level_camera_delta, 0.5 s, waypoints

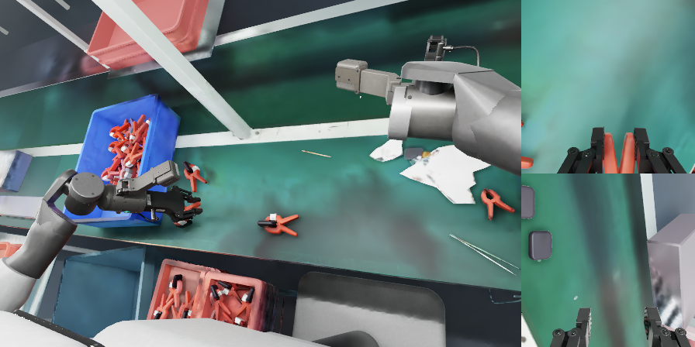R 75 518 397, 16 62 76, 27 -77 58, 42. L -490 633 245, 40 91 11, 28 -1 -96, 24. Camera 710, -40 83 39, 90 44 0

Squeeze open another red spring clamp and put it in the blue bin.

R514482498501500500503 L504482504502500499476
